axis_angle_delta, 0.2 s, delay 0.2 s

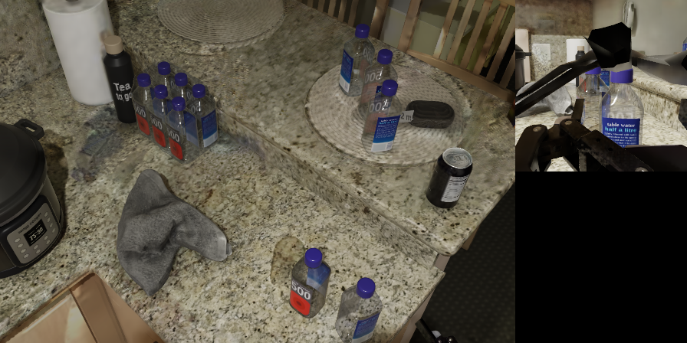R 458 -240 149, 50 85 18, 86 -51 0, 88. Camera 4 -232 985, 59 32 -74, 48 -88 0

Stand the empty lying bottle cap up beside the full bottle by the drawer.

done
